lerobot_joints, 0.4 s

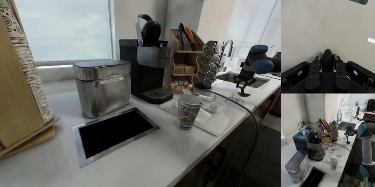R joints -239 -54 88 -146 -96 11, 487 -598 37, 11 -38 -92, -95 -32 1, 25. Camera 279 493 305, 74 -54 -40, -58 -81 3
{"j1.pos": -239.0, "j2.pos": -53.5, "j3.pos": 87.5, "j4.pos": -146.4, "j5.pos": -95.8, "j6.pos": 11.2, "grip.pos": 29}

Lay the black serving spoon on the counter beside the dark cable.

{"j1.pos": -238.9, "j2.pos": -53.2, "j3.pos": 87.9, "j4.pos": -146.9, "j5.pos": -95.8, "j6.pos": 11.2, "grip.pos": 0}
